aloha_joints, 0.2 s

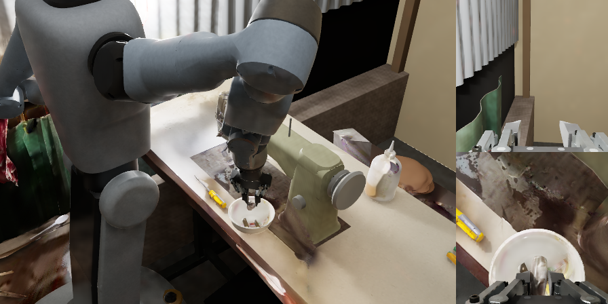R joints -80 -27 6 140 87 -22 14, 242 -264 81, 22 18 -96, 65 -76 0, 18. L joints 81 -62 -24 -117 -28 11 -21, 514 286 133, 98 7 -21, 7 -100 0, 42. Camera -339 -950 909, 48 64 -60, 80 -59 0
[1.416, -1.089, -0.426, -2.046, -0.481, 0.189, -0.372, 0.40, -1.398, -0.463, 0.111, 2.449, 1.522, -0.392, 0.241, 0.18]

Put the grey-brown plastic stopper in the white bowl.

[1.416, -1.089, -0.426, -2.046, -0.481, 0.189, -0.372, 0.41, -1.521, -0.361, 0.193, 2.410, 1.475, -0.438, 0.288, 0.04]
